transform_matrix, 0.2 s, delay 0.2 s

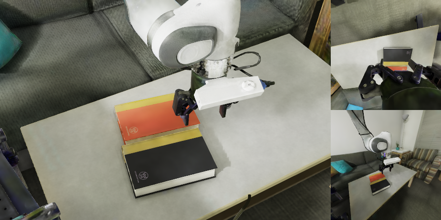R 591 -108 274, 0 0 -100, -93 36 0, 88. Camera 122 -556 974, 43 55 -72, 79 -62 0
matrix: -0.364 -0.931 -0.002 0.591 -0.931 0.364 0.003 -0.108 -0.002 0.003 -1.000 0.274; gripper: 0.088

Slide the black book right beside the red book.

matrix: -0.366 -0.931 0.000 0.590 -0.931 0.366 -0.003 -0.113 0.003 -0.001 -1.000 0.271
